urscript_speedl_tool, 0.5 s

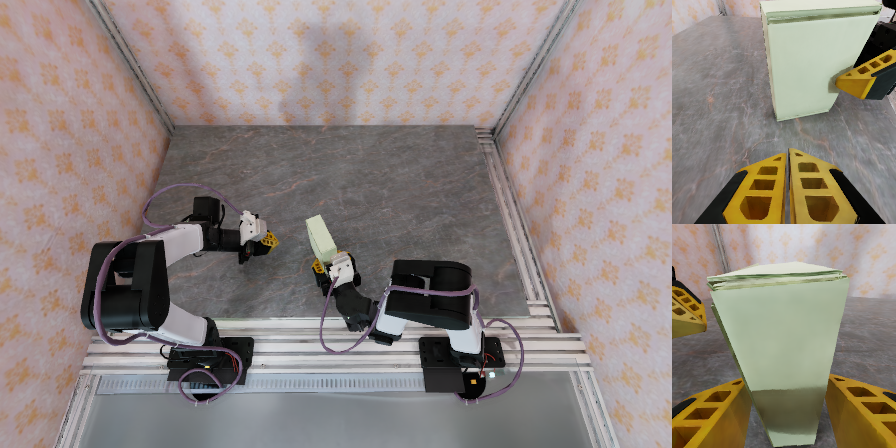R -17 772 330, -39 13 91, 92 0 39, 50. L -162 763 373, 88 44 17, 19 0 -98, 0. Camera 851, 0 87 49, 100 0 0

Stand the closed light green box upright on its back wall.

speedl(in_tool([-0.001, -0.001, -0.001, 0.00, 0.00, -0.02]), a=5) # right
rq_move(130) # right
speedl(in_tool([0.000, 0.000, 0.000, 0.00, 0.00, 0.00]), a=5) # left
rq_move(255) # left
